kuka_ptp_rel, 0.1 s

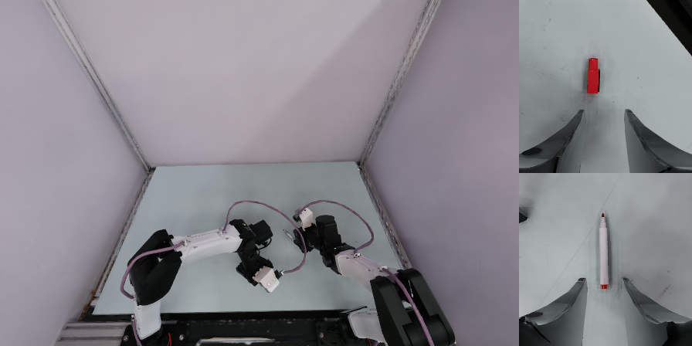R joints 13 79 27 13 -20 -15, 306 -185 53, 64 50 -59, 61 -79 -1, 34. L joints -54 113 79 -57 29 82, 168 -12 41, -40 -29 -87, -69 72 7, 35. Camera -86 -54 864, 68 2 -74, -1 -100 -3

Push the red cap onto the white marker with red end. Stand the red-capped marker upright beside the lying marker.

R: GRIP(34.1)
L: PTP_REL {A1 0.01, A2 0.14, A3 0.13, A4 -0.11, A5 0.12, A6 0.12}
L: GRIP(35.8)
